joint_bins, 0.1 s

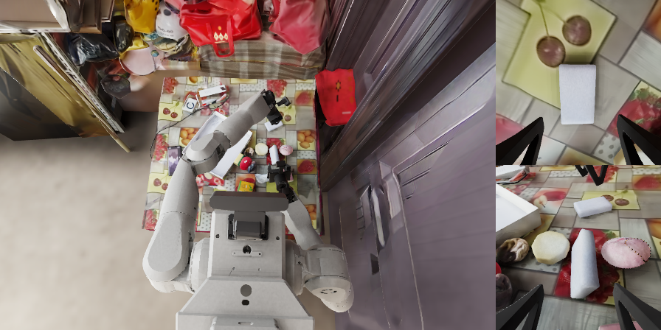R joints 19 -21 21 112 -21 -19 -18, 480 -135 71, 89 16 -42, 16 -99 -3, 67. L joints 65 1 -82 -37 29 53 43, 730 -121 86, 6 -24 -97, -87 -48 7, 71. Camera 21 -1 1416, 32 1 -95, 2 -100 0

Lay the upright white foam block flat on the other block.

128 128 128 128 128 128 128 194 129 127 127 131 128 127 131 205
